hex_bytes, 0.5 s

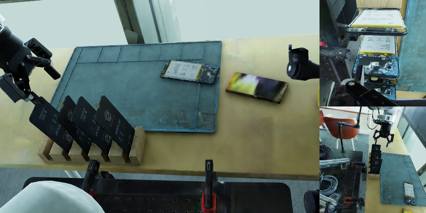R -354 525 532, 39 91 -17, 17 11 98, 88. Camera 714, -14 75 64, 98 19 0

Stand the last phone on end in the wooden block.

50C96282884FAE582F000
